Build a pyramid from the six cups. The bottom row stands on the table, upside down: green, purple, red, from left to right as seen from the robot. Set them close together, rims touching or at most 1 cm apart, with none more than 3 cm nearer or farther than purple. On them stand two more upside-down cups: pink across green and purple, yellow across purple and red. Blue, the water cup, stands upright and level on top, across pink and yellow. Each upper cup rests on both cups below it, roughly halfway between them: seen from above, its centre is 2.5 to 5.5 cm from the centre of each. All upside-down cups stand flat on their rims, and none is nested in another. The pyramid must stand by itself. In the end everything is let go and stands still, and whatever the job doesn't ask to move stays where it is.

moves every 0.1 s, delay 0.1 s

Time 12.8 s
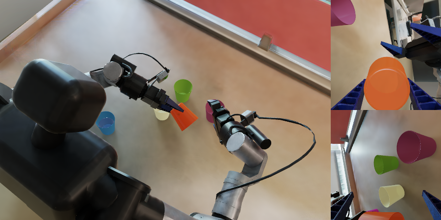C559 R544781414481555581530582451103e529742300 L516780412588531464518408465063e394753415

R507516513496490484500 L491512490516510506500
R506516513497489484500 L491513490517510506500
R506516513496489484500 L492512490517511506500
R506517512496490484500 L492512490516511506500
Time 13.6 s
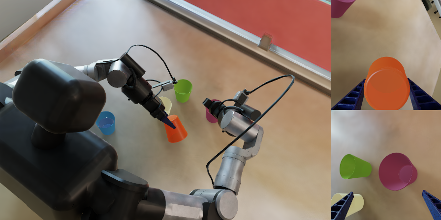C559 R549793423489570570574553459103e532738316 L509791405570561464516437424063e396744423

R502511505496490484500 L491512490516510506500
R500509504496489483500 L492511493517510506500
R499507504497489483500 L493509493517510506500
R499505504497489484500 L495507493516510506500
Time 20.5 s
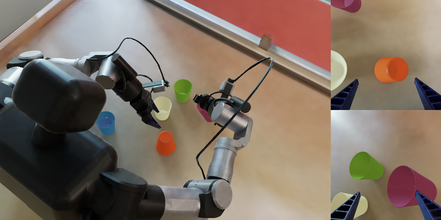C559 R540793433483567573585547476092e529740323 L495790411560577478509467406088e390738428

R507498482500502492500
R505507483500502490500
R504511486499502489500
R501512489499502489500
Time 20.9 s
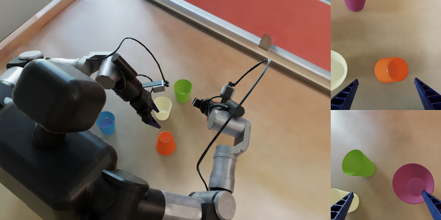C559 R544792427494568573589536473103e530741315 L495790411560577479509467406088e390738428

R501510492499502489500
R500508493499502489500
R500506495499502489500
R499505496499502489500
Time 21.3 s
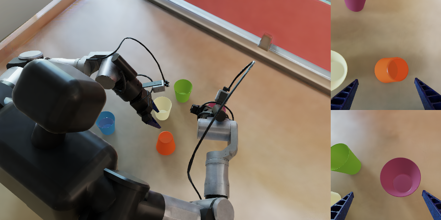C559 R545796423507569572592523469103e529743311 L495790411560577479509467406088e390738428

R498505496499502489500
R498506496499502490500
R498506496499502490500
R498505496499502493500
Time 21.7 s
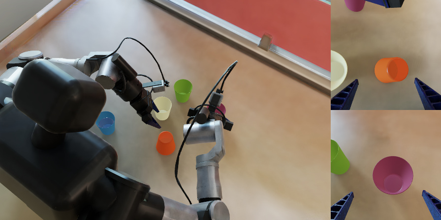C559 R546797422521568570593507465103e527746309 L495790411560577479509467406088e390738428

R497505496500501497500
R499503498
R499502500
R499500501
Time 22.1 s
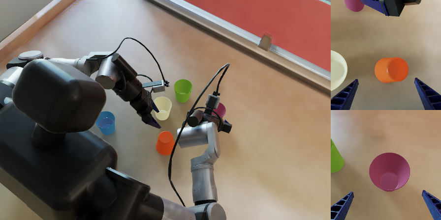C559 R546799420528567569593501462103e524748308 L495790411560577479509467406088e390738428

R499501501
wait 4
R502506506
R505511511
R507515513499500499500
R509516513
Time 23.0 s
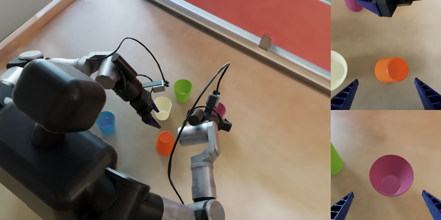C559 R547802423527567569593501463103e524749311 L495790411560577479509467406088e390738428

R507514512
R507512509
R505510508
R504509507
